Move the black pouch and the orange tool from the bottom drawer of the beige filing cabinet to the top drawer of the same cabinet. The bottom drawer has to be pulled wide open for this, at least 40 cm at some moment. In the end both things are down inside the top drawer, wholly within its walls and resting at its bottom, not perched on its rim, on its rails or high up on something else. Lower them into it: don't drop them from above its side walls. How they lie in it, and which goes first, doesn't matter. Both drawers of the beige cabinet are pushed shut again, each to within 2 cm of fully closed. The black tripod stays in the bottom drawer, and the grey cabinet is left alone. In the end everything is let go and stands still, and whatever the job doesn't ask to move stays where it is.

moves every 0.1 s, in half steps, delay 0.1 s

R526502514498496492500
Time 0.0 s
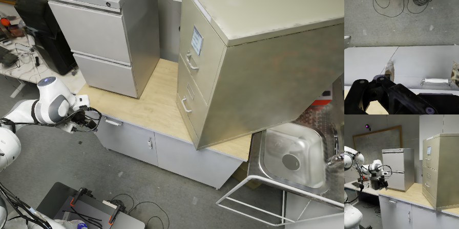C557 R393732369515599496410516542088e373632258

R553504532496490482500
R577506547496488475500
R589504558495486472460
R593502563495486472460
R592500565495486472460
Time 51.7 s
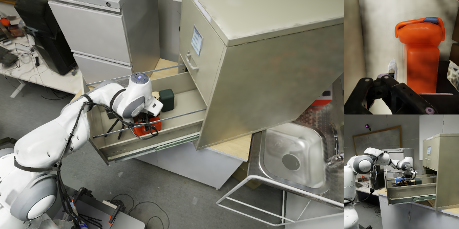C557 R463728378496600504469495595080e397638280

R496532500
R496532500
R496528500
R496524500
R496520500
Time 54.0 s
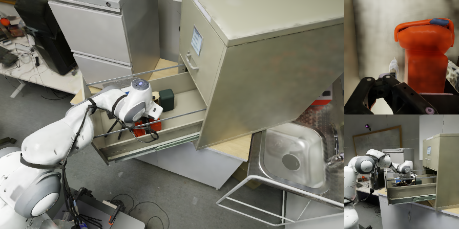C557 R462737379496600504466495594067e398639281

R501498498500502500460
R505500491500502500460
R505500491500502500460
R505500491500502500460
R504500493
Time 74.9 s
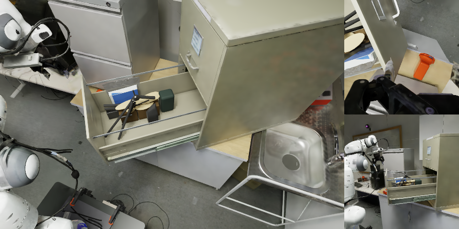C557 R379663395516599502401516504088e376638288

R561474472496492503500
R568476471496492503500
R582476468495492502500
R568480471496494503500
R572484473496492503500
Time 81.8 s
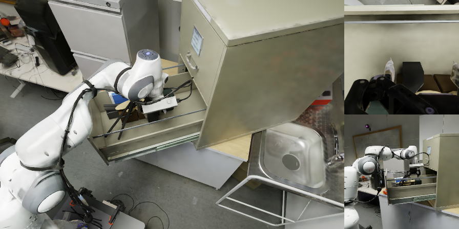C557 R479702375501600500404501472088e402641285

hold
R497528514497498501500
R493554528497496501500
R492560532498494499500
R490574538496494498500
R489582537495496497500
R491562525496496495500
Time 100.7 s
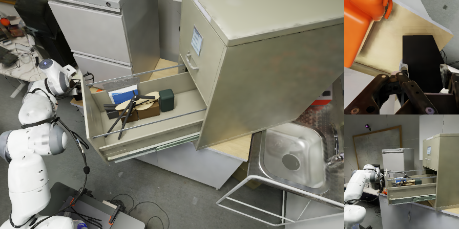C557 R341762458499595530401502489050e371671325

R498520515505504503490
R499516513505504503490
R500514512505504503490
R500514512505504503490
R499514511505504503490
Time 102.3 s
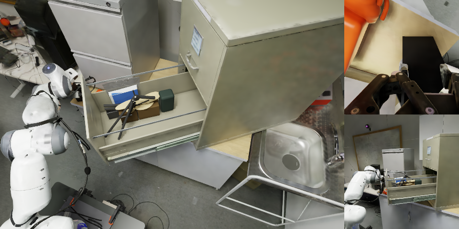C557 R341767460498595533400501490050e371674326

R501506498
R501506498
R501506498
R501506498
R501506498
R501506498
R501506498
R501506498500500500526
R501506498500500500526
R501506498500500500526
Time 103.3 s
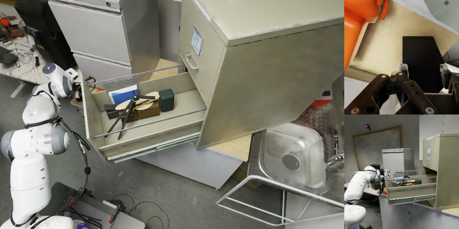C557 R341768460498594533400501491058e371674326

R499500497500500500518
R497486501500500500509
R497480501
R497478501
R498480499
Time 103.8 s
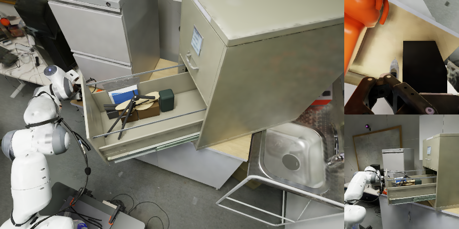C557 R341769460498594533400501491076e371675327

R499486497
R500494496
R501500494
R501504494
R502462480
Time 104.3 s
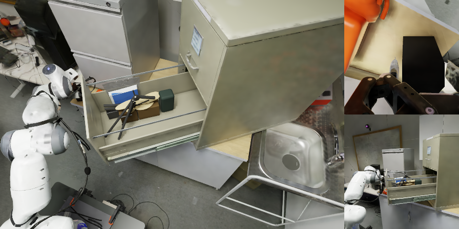C557 R341767460498594533400502491076e371673325

R502416467
R501378453
R503356437
R515364415496502491460
R530378400495504481460
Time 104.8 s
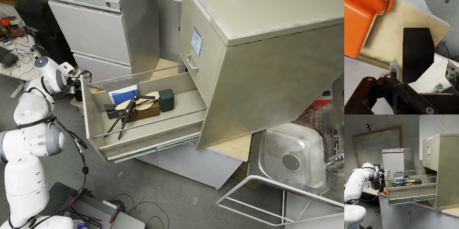C557 R342747456501594534400504491073e371664319

R545408390495506468460
R552432389496508457460
R559446389496508450460
R562450388496508450460
R566442385496508450468
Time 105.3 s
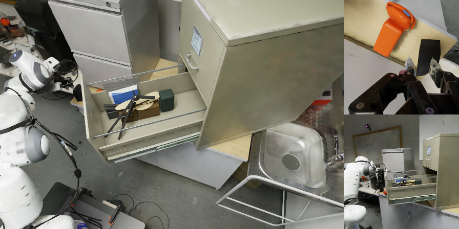C557 R350730438527592530404529496023e369650305

R571432384498506451477
R570424381498504451488
R569420378497502452500
R566422376496498457500
R562424375495496459500
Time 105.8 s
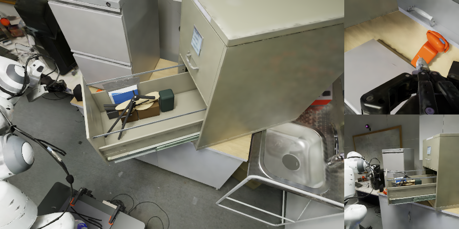C557 R362715419555579526418558499000e367641291

R561428374495492459500
R557430372494492460500
R554432370494488460500
R552432369492488461500
R552432369492486461500
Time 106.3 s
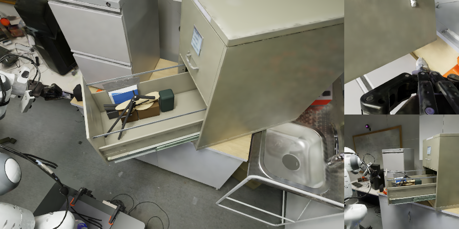C557 R374698397574563525436577497000e370634273

R555432371489484462500
R555440389488484464500
R558450404488486468500
R555460421488486473500
R566474450489488478500
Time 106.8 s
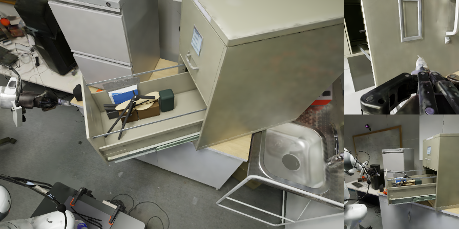C557 R384685377585547526453588493000e374632255

R576484474491488484500
R576496494490490490500
R569506511491490495500
R552512522492490498500
R541514525493490501500
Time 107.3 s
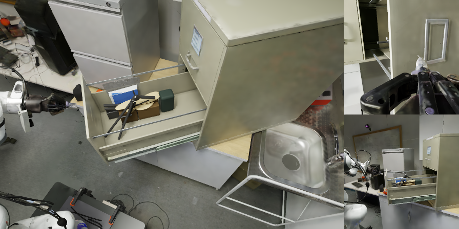C557 R398681373588541525460591492000e377632247

R531516526493488501500
R528514524493488501500
R528514524493488501500
R530512524494490499500
R545512530494490499500
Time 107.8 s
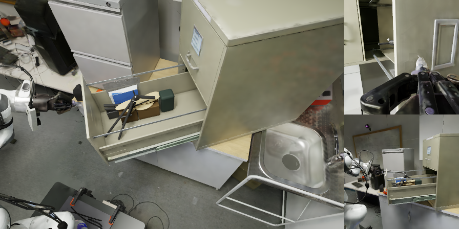C557 R402681375587541526460591491000e377632246

R561512534494490499500
R584512542494490499500
R602512547494490499500
R615512552494492499500
R623512554492492498500
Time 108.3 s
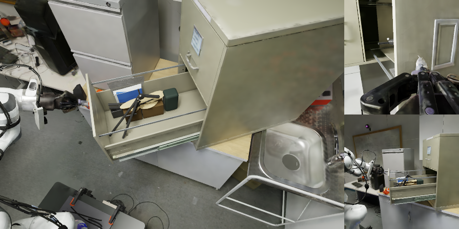C557 R411681378587542527459591491000e378632246

R607512550492492498500
R607512550493492496500
R607512550493494496500
R612512550493494496500
R596512546491494495500
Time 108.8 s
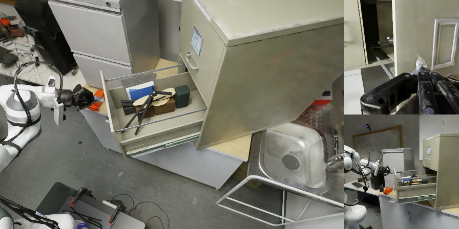C557 R426682383587541528460591491000e379632248

R602512547491496495500
R607512550491496495500
R617512553493496496500
R604512548492496498500
R607512550492496498500
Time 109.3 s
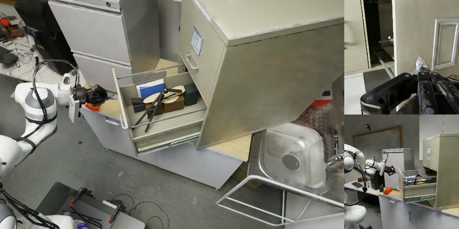C557 R440682388587539529461592492000e380631252

R612512550491496495500
R617512553491496495500
R604512548491496495500
R607512550493496496500
R613512551493496496500
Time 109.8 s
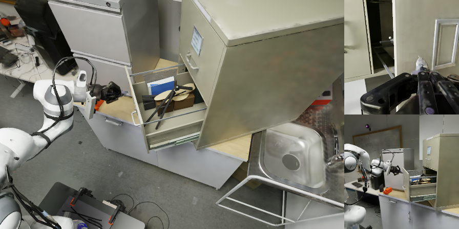C557 R454682393588539528462592492000e382632258

R620510552493496496500
R605510549491496495500
R610510549491496495500
R613510551492496493500
R621510553494494494500
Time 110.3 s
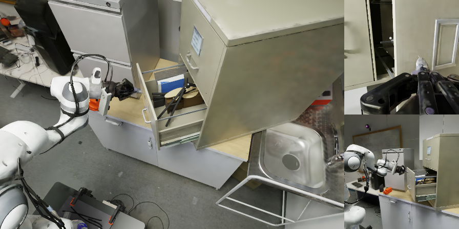C557 R468682397588538528463593492000e384632265

R605510549494494494500
R612510550493494496500
R615510552492496493500
R621510553492496493500
R608510548494496494500
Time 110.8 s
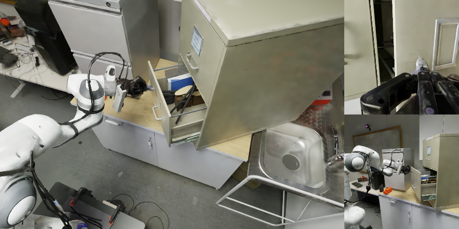C557 R482682402589537528464593492000e386634274

R612510550494494494500
R615510552494494494500
R623510554494494494500
R606510547493494496500
R610510549493496496500
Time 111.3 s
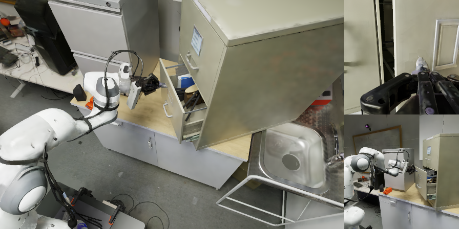C557 R497682407589535528466594492000e390637283

R613510551495496497500
R602510547495496497500
R598510545495494497500
R592510544495494497500
R584510542495494497500
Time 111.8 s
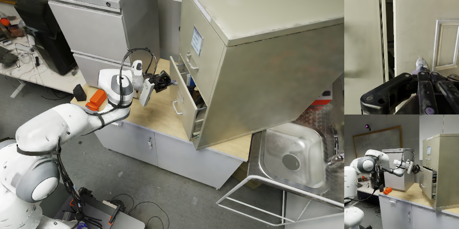C557 R509682411590534527467594492000e395642291

R577510538496494498500
R573510538496494498500
R569510536496494498500
R568510535496492498500
R566512534496492498500
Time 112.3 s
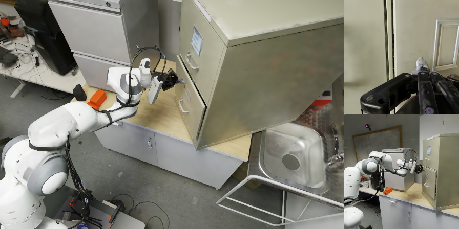C557 R517682414590534527467594492000e398646296

R558512532496492498500
R542512528496492498500
R527512522496492498500
R515512518496492498500
R512512516496492498500
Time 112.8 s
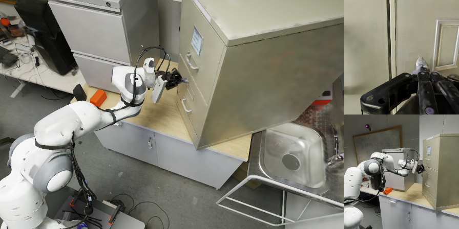C557 R520682415590534527467594492000e400647298

R506512515496492498500
R506512515496492498500
R506512515496492498500
R506512515496492498500
R506512515496492498500
R506512515496492498500
R506512515496492498500
R506512515496492498500
R506512515496494498500
R506512515498494499500
R506512515498494499500
R506512515498494499500
R506512515498494499500
R506512515498494499500
R506512515498494499500
R477502504498494499500
R451492494498494499500
R428484481497494501500
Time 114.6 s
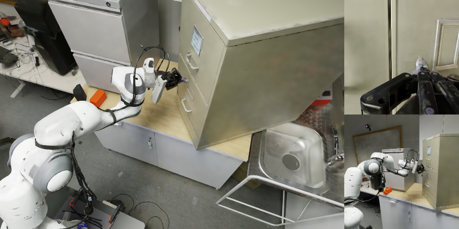C557 R519681415590532528469595490000e399646296

R415452464
R413422447500498500500
R434392438499500497539
R455380436498500495539
R473376442498500495536
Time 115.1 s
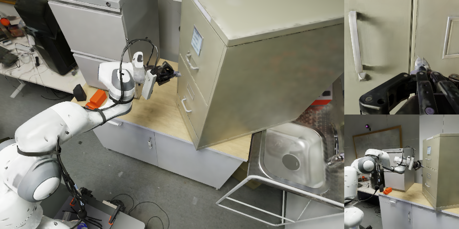C557 R510664411591528530472596493013e395641289

R482378446498500495527
R508412468496500498517
R536438488496500500508
R537474502
R549502518
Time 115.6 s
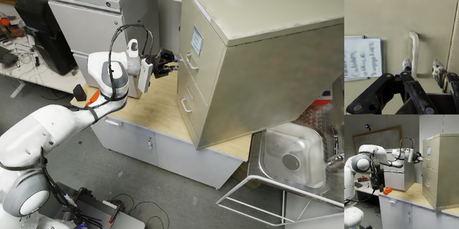C557 R512644403592524530476597494040e393638282

R552520533
R549524539
R544520536
R528512532
R513506526
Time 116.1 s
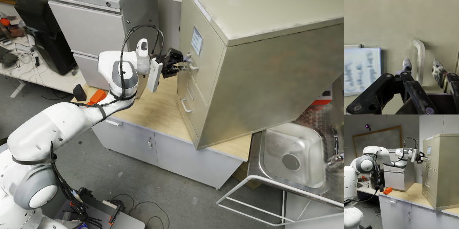C557 R520647405593525528476597493040e397640287

R505502521499496502460
R502502517499496502460
R500504516499496502463
R501506514499496502473
R502506513499496502483
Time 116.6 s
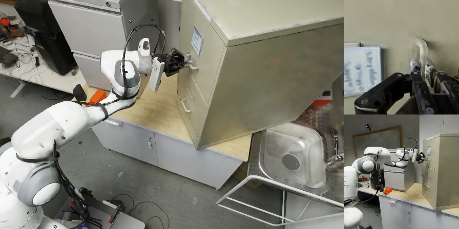C557 R521647406592525529476597493012e397641288

R500496509499496502488
R500496509499496502488
R500496509500496500488
R500496509
R500496509
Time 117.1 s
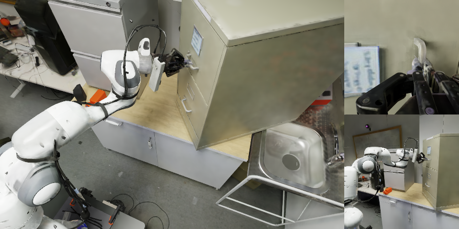C557 R521647406592526529475597492012e397641288

R500496509
R500496509
R470496500
R441496490
R413496479
R410496478
R386496471
R367496463
R353496460
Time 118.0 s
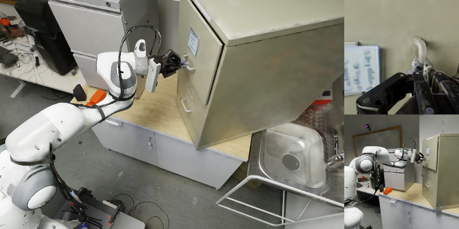C557 R515647404592524529477597492012e395639284

R367496463
R361496462
R357496460
R350496458
R367496463
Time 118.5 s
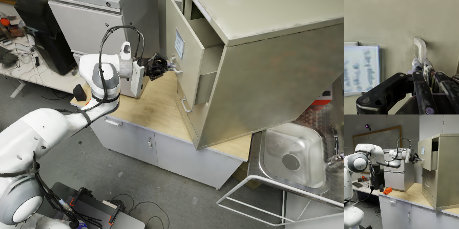C557 R501647399592525528476597492012e389635274

R363496463
R359496461
R351496459
R369496464
R364496464
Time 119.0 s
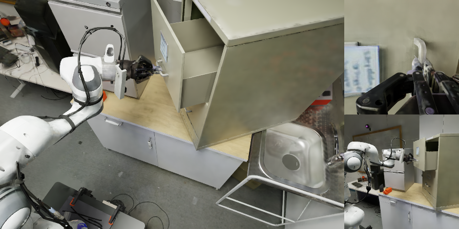C557 R486647395592527528475596491012e385632265

R361496462
R353496460
R371496465
R364496464504496497490
R361496462504496497490
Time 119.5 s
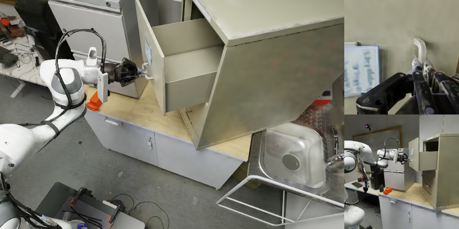C557 R473647390592527528475596491012e381631256

R353496460504496497490
R370496467504494497490
R366496465504494497490
R362496465503494499490
R355496461503494499490
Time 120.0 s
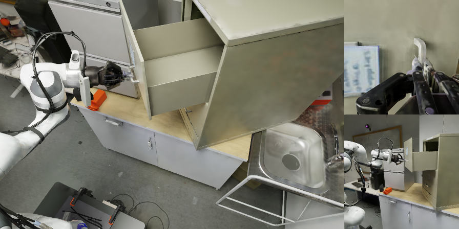C557 R459647385593526527475596491012e378632249

R370496467503494499490
R366496465505494498490
R362496465505492498490
R357496462505494498490
R373496469505494498490
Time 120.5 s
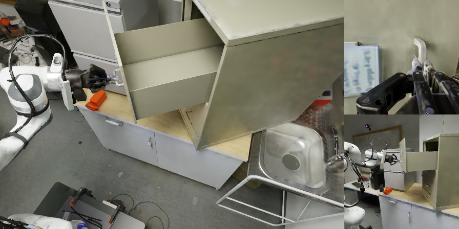C557 R444647380593527527475596491012e376632243

R370496467505492498490
R365496467505492498490
R358496463505492498490
R375496470505492498490
R371496468505492498490
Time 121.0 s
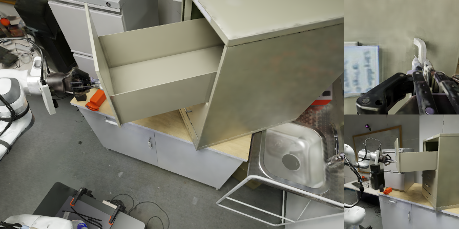C557 R430647375593527527474596491012e374633239

R367496468505492498490
R362496465505494496490
R379496472505492496490
R381496471506492497490
R390496476506492497490
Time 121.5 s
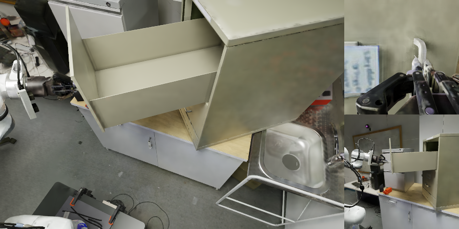C557 R415647370593527526474596491012e372634236

R398496478506492497490
R404496479506492497490
R411496483505492498490
R417496484505492498490
R425496486505494498490
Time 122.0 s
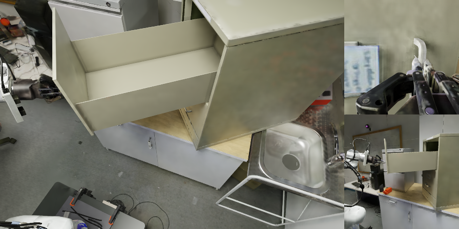C557 R407647368592527527475596491012e372634235

R429496488505494498490
R437496490505494498490
R444496494505494498490
R454496497505494498490
R462496499505494498490
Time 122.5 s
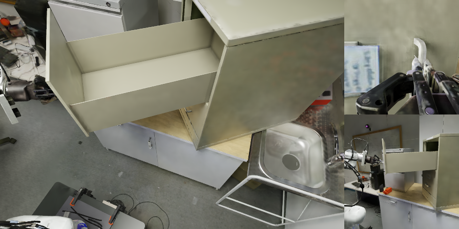C557 R404647367592527527475596491012e371634234

R468496500505494498490
R468496500505494498490
R468496500505494498490
R468496500505494498490
R468496500505494498490
R468496500505494498490
R468496500505494498490
R468496500505494498490
R468496500505494498490
R468496500505494498490
R468496500505494498490
R468496500505494498490
R468496500505494498490
R468496500505494498490
R468496500505494498490
R468496500505494498532
R468496500505494498532
R468496500505494498531
R487498491504500497522
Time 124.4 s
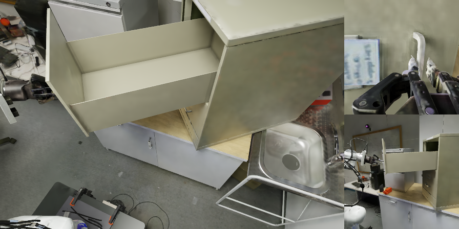C557 R399646368591526532475596491032e371634234

R507500488501504498512
R518500485501506498500
R519500486499506497500
R516500488
R512500491
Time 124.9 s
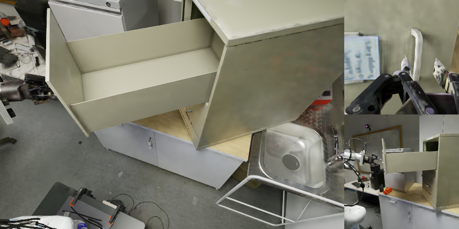C557 R399646368591526531475596492044e372634234

R507500495
R505498496
R504498497
hold
R474490490
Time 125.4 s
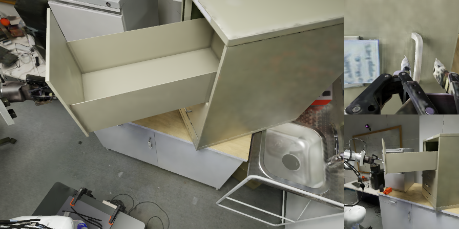C557 R400646367592525530476597492044e372634233

R445484483
R418478475
R425480479
R424514488502496517500
R429546495503490531500
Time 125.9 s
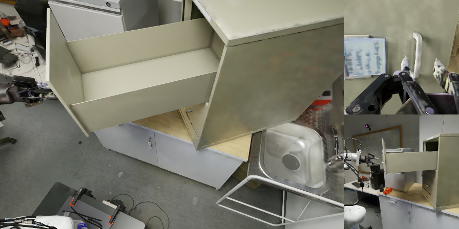C557 R390643363592523531478597493044e371635232

R443550500503490531500
R452564508505486537536
R462578515507482541536
R474574518507484536533
R480582516508482539524
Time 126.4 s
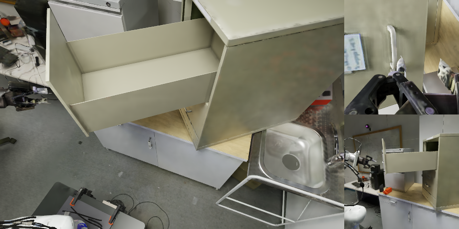C557 R384654364584539538460592494066e372636229

R479592518509482542515
R481582514507482536505
R478584520507484538500
R473588528507484541500
R471578527507486538500
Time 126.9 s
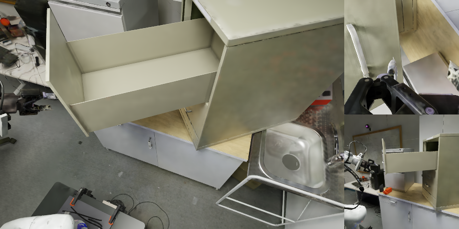C557 R383668367571553547443582494081e376637225

R468578537505488541500
R463578546502488542500
R461570549500490541500
R457568561498492540500
R451568571497494542500
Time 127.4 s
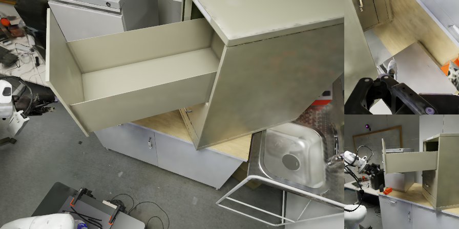C557 R381681374555566551427567492081e379636227

R449566577496496541500
R446560585491500541500
R443550594489502540500
R441544602489502540500
R450528587491500529500
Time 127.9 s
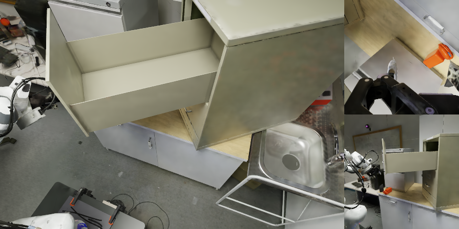C557 R375693386539579548413548491081e379633238

R453528589490500526500
R452530592489502528500
R449534600487504532500
R459526587490502526500
R462530593491504525500
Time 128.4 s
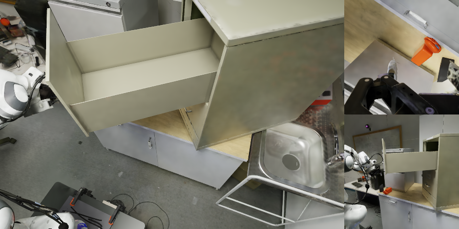C557 R371699398527587541406533492081e378632253

R462534598490508526500
R459538603489510528500
R465530588492506523500
R472534592491510520500
R476538594491516520500
